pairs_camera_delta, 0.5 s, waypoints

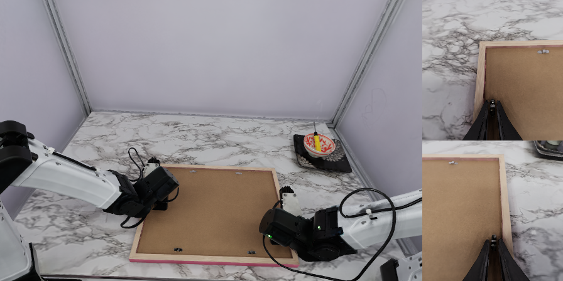R 199 237 677, -2 8 100, 100 3 2, 16. L -175 166 735, -4 8 100, 100 5 4, 15. Camera 640, 4 -76 -65

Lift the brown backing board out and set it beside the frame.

R: position x=+1 y=+3 z=+0 rotation rx=-0.4 ry=+0.3 rz=-0.5 grip=-16 | L: position x=-2 y=+2 z=+1 rotation rx=-0.6 ry=+0.0 rz=+0.3 grip=-15
